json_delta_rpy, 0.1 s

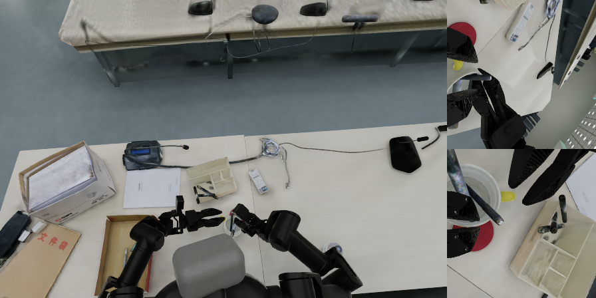R 342 -115 114, 44 35 -83, 71 -70 8, 8. L 346 -40 158, 14 -96 -24, -79 -26 56, 39. Camera 58 -49 1323, 48 -2 -88, -8 -100 -2

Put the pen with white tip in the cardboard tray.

{"right": {"grip": 0.00}, "left": {"position": {"x": -0.1, "y": -15.7, "z": -2.6}, "rotation": {"roll": -0.2, "pitch": 0.1, "yaw": -0.2}}}
